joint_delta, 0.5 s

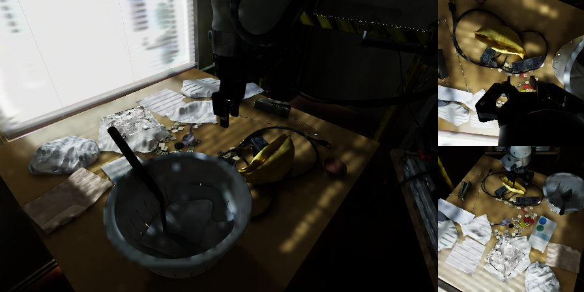R joints 3 18 -9 -116 5 133 3, 587 -56 172, -2 2 -100, 20 98 2, 56. Camera 466 484 534, 20 -74 -64, -96 -28 2

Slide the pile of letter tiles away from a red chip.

R516632508655506486557493
